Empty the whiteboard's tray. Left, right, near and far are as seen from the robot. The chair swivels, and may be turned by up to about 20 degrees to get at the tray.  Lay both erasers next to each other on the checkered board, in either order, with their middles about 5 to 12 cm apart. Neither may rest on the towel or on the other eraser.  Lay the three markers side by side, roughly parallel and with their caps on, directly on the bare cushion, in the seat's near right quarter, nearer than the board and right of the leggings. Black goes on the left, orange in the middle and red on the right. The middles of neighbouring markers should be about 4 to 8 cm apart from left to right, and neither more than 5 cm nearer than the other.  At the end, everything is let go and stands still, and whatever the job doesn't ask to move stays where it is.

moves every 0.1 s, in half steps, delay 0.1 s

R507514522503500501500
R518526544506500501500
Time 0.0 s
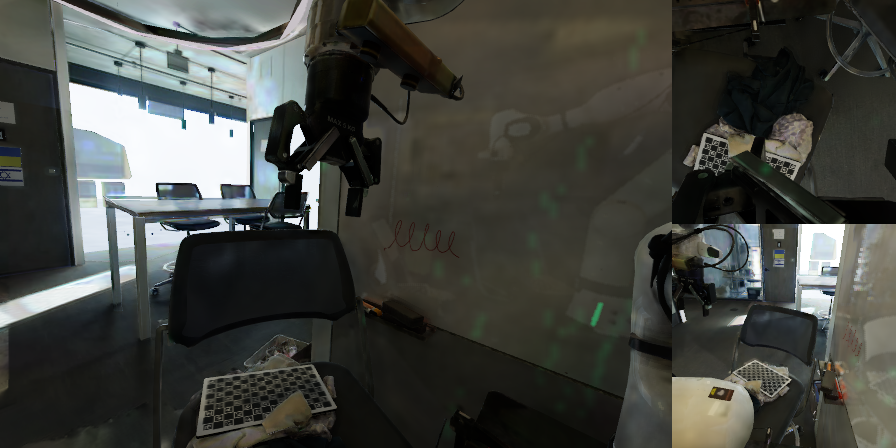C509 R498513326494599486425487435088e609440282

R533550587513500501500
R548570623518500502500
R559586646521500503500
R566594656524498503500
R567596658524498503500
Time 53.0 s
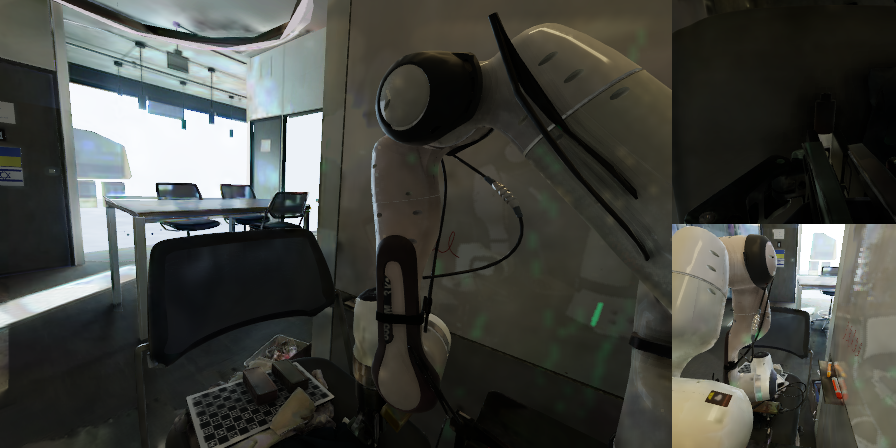C509 R528641374506600503428506430014e538473349

R490498500501506504490
R490498500501506504490
R492498498501506504490
R493500497
R495500496
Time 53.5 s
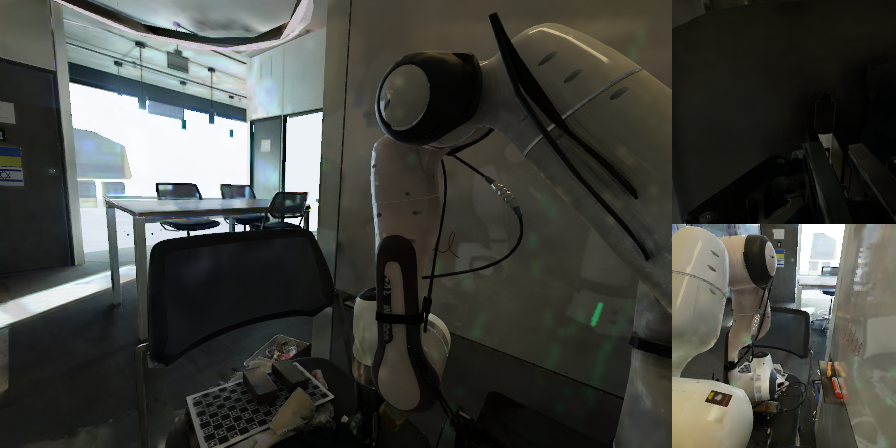C509 R527640374504600504427506432014e538473349

R497500495
R499500496
R499500496
hold
hold
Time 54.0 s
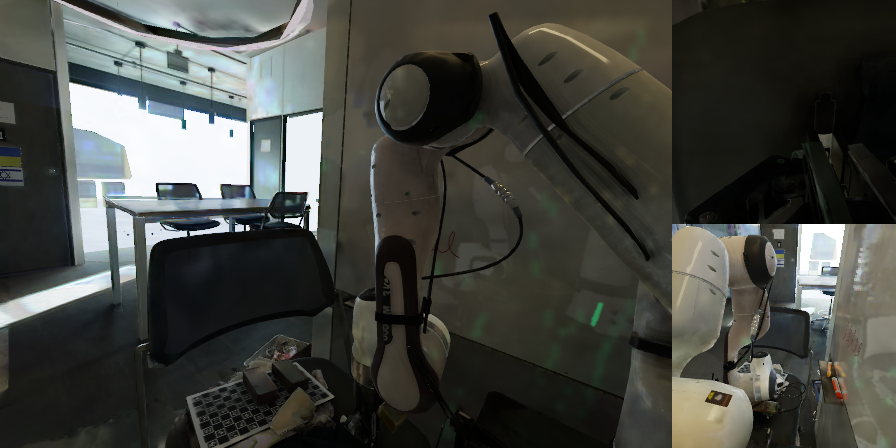C509 R526640374504600504426505433014e538473349

hold
hold
hold
hold
hold
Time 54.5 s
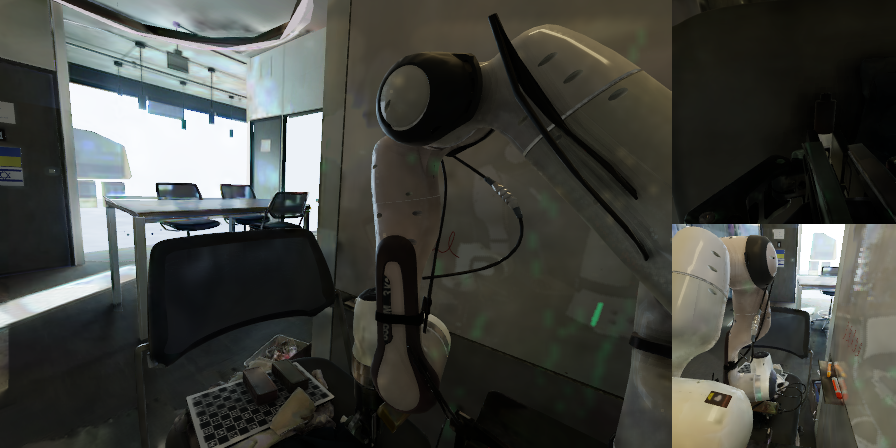C509 R526640374504600503426505433014e538473349

hold
R500498500500498500514
R500498500500498500511
R501498502500498500511
hold
R500472500
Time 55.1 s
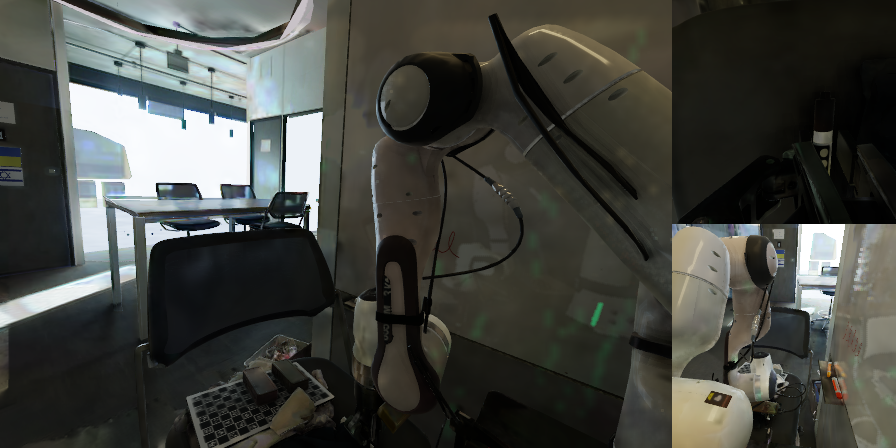C509 R526640373504600503426505433025e538472349

R500448500
R504404517502500496500
R508364533503500493500
R518350572508502487500
R528350604512504482500
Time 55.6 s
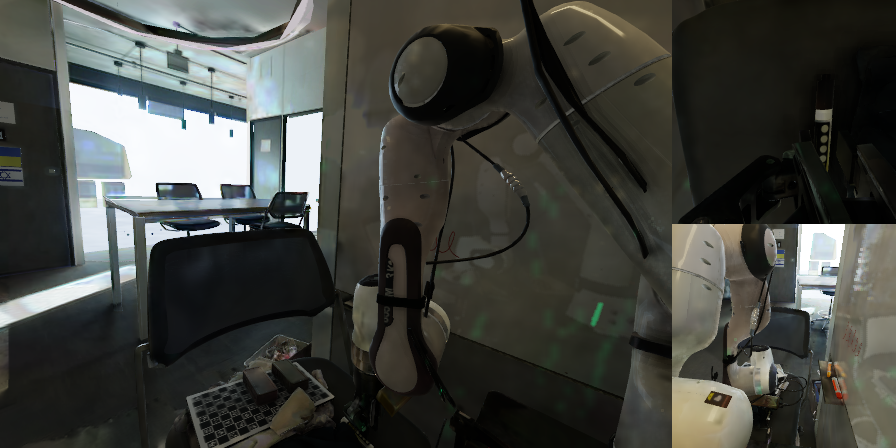C509 R526631377504600505426506433025e543465346

R537360625514504478500
R536374630516504477500
R529382635516504474500
R526388640518504473500
R523394647518504473500
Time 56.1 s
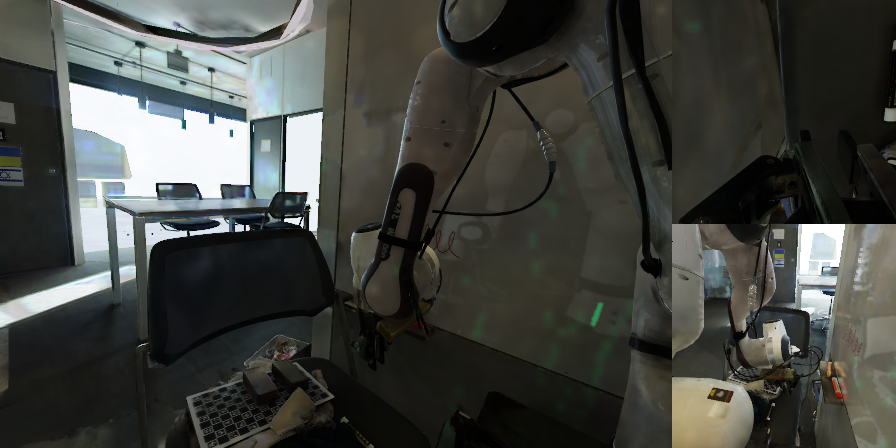C509 R532608400515598513425520437025e553451337

R520400653517504476500
R514416662516506477500
R510432670512504479500
R501462679510502483500
R498490685505500487500
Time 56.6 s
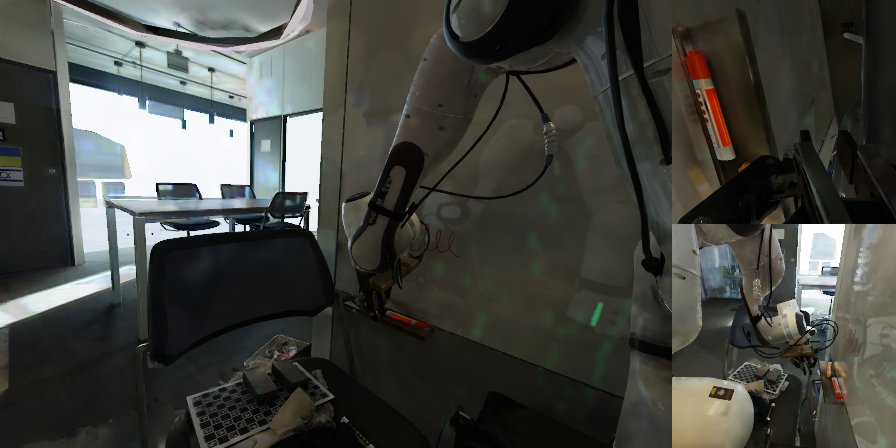C509 R535592427525595521425533442025e555451337

R492518668502500489500
R485534651499500491500
R480546613498500494500
R479552582
R481540550
